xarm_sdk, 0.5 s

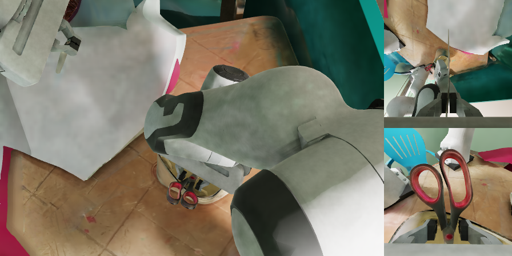R 246 -81 118, -40 33 -86, 64 77 0, 31. L 426 86 416, -25 -64 -73, 93 -37 0, 2. Camera -5 -40 1053, 37 -6 -93, -17 -99 0
right.set_servo_cartesian([246.5, -80.9, 117.8, -179.8, -31.2, 140.3])
right.set_gripper_position(343)
left.set_servo_cartesian([425.9, 86.5, 416.0, 179.9, 43.2, 68.4])
left.set_gripper_position(19)

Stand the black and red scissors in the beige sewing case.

right.set_servo_cartesian([245.5, -80.5, 117.7, -179.9, -31.2, 140.3])
right.set_gripper_position(492)
left.set_servo_cartesian([425.9, 86.4, 416.1, 179.8, 43.1, 68.4])
left.set_gripper_position(0)
